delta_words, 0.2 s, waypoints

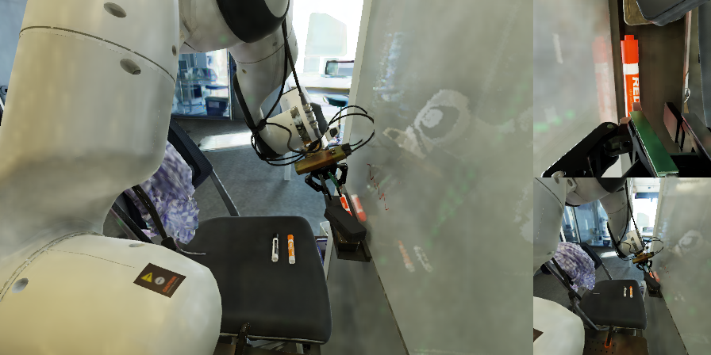R 220 418 712, 45 89 -4, -88 45 15, 24. Camera 583, 1 45 89, 100 -1 0

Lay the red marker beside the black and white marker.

R right 16 down 3 away 5 tipnear 3 ccw 4 tipright 3 open 1
